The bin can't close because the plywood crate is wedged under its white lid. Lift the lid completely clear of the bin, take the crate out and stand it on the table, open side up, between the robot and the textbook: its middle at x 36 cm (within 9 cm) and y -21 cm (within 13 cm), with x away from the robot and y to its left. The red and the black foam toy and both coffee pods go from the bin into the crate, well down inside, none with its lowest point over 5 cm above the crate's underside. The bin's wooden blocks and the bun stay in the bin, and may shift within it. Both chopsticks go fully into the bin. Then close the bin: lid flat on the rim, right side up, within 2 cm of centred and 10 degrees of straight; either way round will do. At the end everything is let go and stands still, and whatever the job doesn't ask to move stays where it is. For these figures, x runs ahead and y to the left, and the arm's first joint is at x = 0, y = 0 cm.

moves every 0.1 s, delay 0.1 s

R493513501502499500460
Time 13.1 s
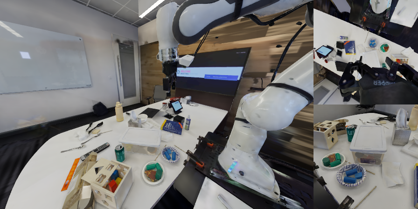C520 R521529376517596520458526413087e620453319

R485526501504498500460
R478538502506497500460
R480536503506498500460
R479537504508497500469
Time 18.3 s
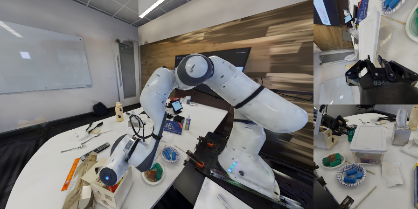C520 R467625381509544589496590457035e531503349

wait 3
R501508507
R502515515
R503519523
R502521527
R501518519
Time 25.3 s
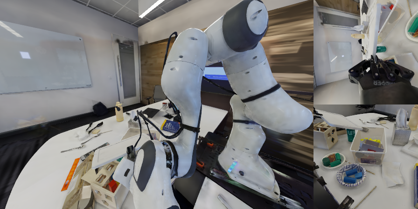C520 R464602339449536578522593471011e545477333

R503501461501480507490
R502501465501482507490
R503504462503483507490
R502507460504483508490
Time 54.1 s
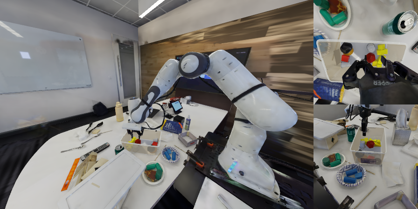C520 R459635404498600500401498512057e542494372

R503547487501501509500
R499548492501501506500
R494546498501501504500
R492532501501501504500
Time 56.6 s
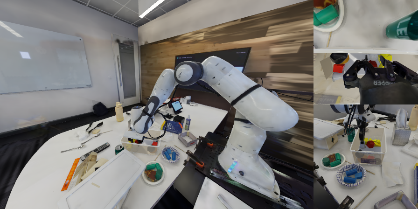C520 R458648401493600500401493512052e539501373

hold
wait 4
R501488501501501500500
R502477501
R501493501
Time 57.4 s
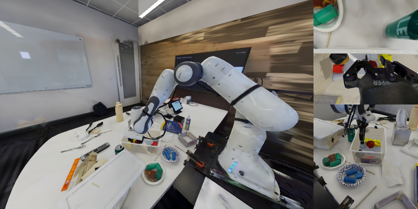C520 R458648401492600500401492513052e539502373

R501510500
R503526499
R502525499
R498519499
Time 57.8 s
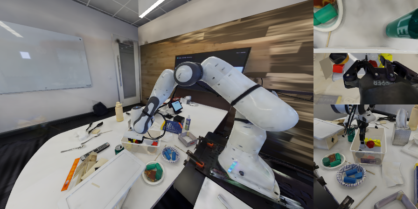C520 R459651401494600500401494513052e538503373

R495509501
R494502501
R495499501
R496499501
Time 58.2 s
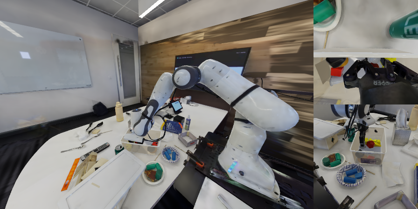C520 R458654401494600500401494513052e537506373

R497500500502501501460
R498500500501501501460
R499500500501500501460
R500500500500500501460
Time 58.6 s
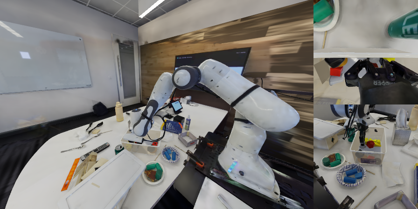C520 R457653401493600501401493514041e537506372

R501501500500500500460
R502501500500500500460
R502501500
R502501500
R502501500
R502501499
R503481499
R504461499
R516442502
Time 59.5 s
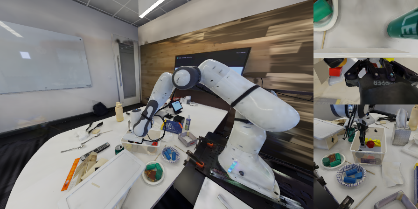C520 R457652402492600502401492514041e538503372

R528428505
R530440503
R528458500499498497490
R522477495498497497490
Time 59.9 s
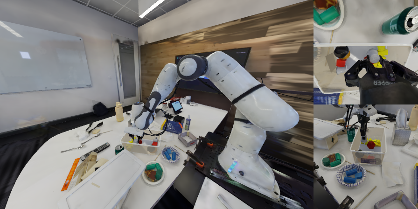C520 R460637404490599504402490516041e542494371

R516488493498497497490
R511493494498497497490
R508492496498497498490
R505491497498497498490
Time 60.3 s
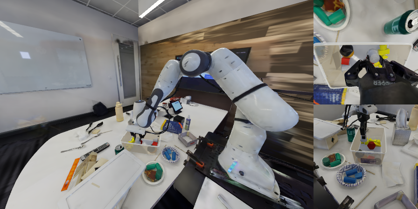C520 R463636403492600503401491515041e544490370

R503492498
R501494498
R500497498
hold
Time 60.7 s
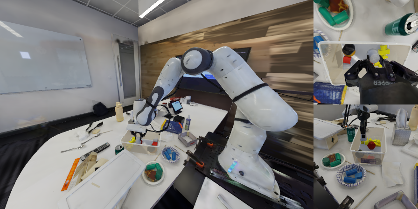C520 R464633403493600501401493513041e545488370

R500503499
R500503500
R499502501
R498502501
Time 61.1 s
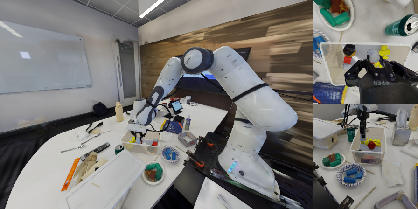C520 R464634402493600501401493513041e546487371

R498502501
R498502501
R498502501
R498502501
R516489506500498500490
R535476511501497500490
R547471514501495500490
R553467514501494500490
R552468511501494501490
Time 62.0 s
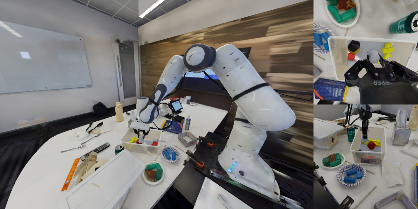C520 R474630407495600501401495509041e550483372

R538476505501495501490
R537480504501495501490
R539483505502494501490
R543484508502493501490
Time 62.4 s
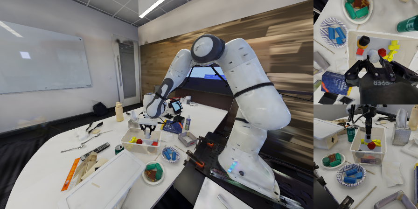C520 R485624410496600500400496504041e558475373

R534486507502494502490
R536487508502494502490
R538487509502493501490
R544487510502492501490
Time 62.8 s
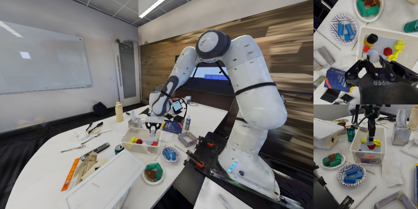C520 R497622413497600499400497499041e564471373

R534489508502494501490
R535489509503494502490
R537490509503493501490
R542491510503492501490
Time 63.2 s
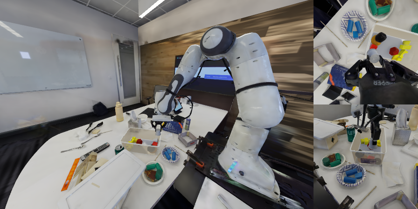C520 R508621416497600499400497493041e570468374

R533492508503493501490
R534493510503493501490
R536494510503492501490
R542495512503491501490
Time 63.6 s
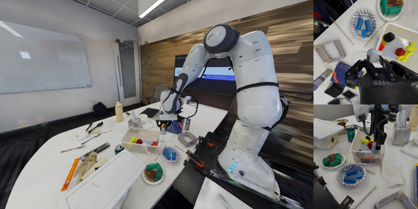C520 R519621419498600499401498486041e575466375

R533495510503493501490
R534496510503493501490
R535497510503492501490
R540499512503491501490
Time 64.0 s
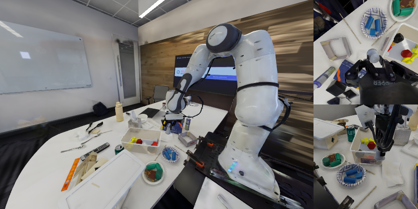C520 R530622422499600498402499480041e579465376

R531498510503493501490
R533500511503493501490
R534502511503493501490
R540504513503492501490
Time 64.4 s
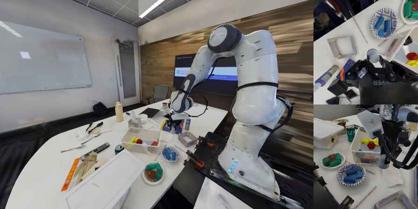C520 R541623425499600498403499474041e583464378

R531502511503494501490
R533505513503494501490
R534508514503493501490
R539511516503493500490
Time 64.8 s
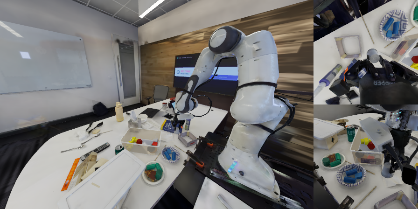C520 R551625427500600498405499469041e587464380

R531510513503494500490
R531514514503495501490
R531518515503494501490
R536522517503494501490
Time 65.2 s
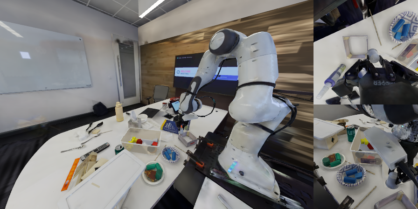C520 R562628430500600498407499464041e591466384

R529518515503495500490
R525524516503496501490
R521530518503497501490
R520535521503497501490
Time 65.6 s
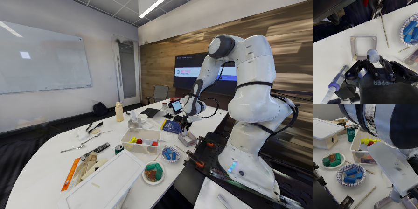C520 R571633433500600498408500461041e593470389

R515530519502497500490
R506531516502498500490
R498529514503498501490
R494528513503498501490
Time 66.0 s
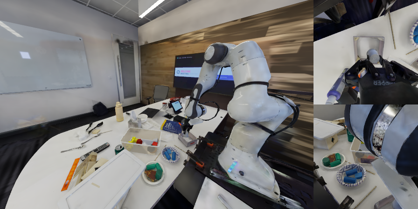C520 R575641435500600498408499461041e593476395

R494526512503498500490
R495522512503498500490
R495519511503498500490
R495516511504498500490
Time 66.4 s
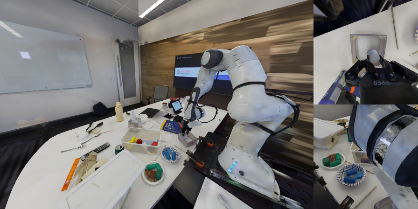C520 R573647436500600497408499460041e591481399

R496514510504499500490
R497513510504499499490
R497513510503499499490
R497511510503499499490
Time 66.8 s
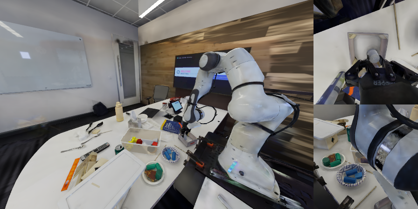C520 R573650436500600498409499459041e590484401

R497508509503500500490
R499506509503500500490
R499504508503500500490
R499503508503500500490
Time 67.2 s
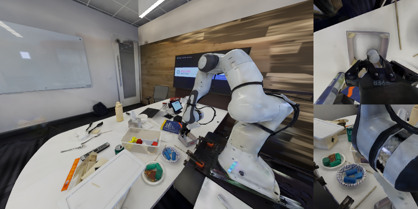C520 R572652436500600497409499459041e589485402

R499503508503500500514
R499503506503500500508
R499503503502500499508
R499502501
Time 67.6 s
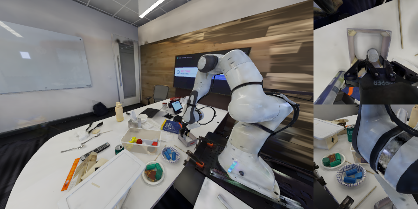C520 R572652438500600500409500458050e589486403

hold
hold
hold
hold
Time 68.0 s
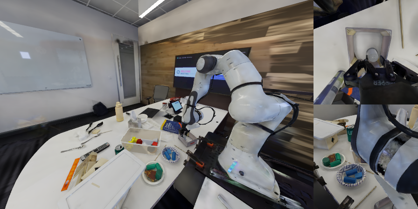C520 R572653438500600500409501459049e587486403

hold
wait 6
R500481499
R500464499
R487449495500502500500
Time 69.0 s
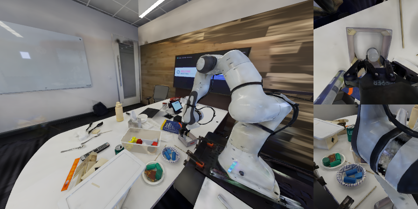C520 R572651440500600501409501459049e587484401

R474439488499503499500
R464443482497506497500
R460452478497508495500
R460462477497509495500
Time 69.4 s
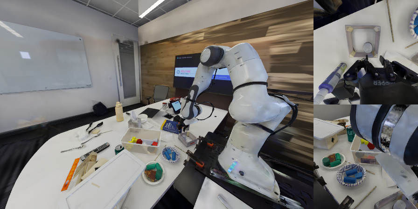C520 R562637439501600502407502462049e586475393

R459471477497510494510
R461476479497512494510
R464479482498512494509
R462481486498513493500
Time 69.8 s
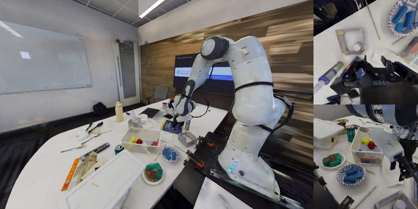C520 R548630434505600501404505472059e579470384

R461483487499513493500
R460485488499513493500
R458489487499513493500
R457492487499514492500
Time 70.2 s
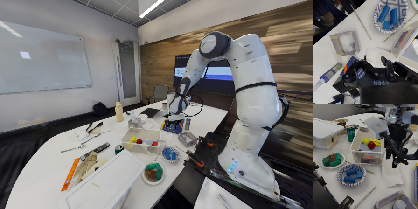C520 R536627431511599501402511483059e573469378

R457495487498514492500
R456501488498513493500
R455506488499513493500
R456510489499513493500
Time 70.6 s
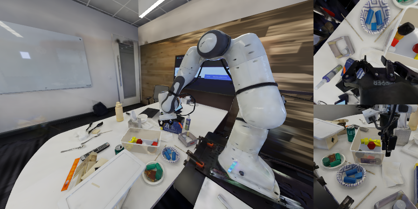C520 R522624427516599501401516496059e566471375

R456513489499512493500
R455515489499511493500
R458516489498510493500
R468513492498508494500
